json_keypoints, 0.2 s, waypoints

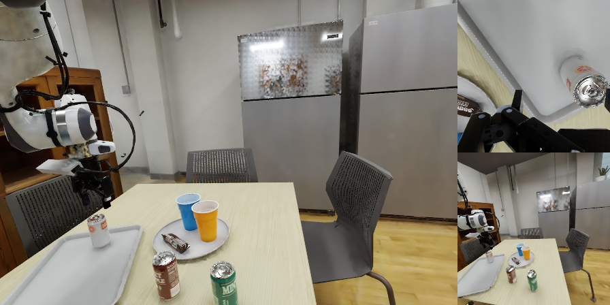R 536 304 170, 2 0 -100, 9 100 0, 86. Camera -16 -327 485, 93 30 -24, 28 -96 -8
{"arm": {"points": [533.3, 303.7, 290.1, 531.6, 251.0, 169.9, 540.9, 356.9, 170.4]}}

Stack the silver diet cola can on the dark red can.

{"arm": {"points": [553.7, 333.1, 283.0, 548.7, 279.8, 163.1, 558.5, 386.1, 162.9]}}
